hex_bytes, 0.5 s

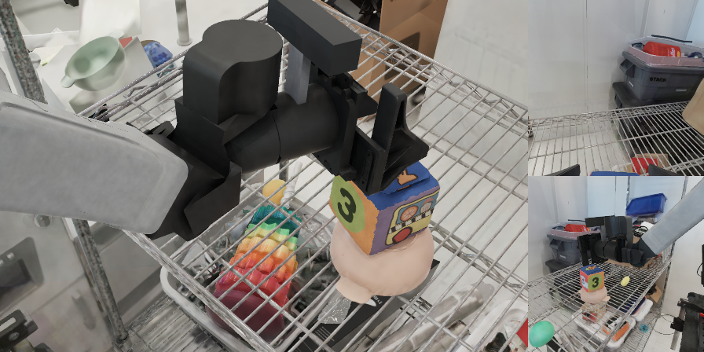R 123 413 425, 87 12 48, 49 -9 -87, 74. Camera 605, 0 75 66, 100 0 0

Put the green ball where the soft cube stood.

7B96196769B367578B002
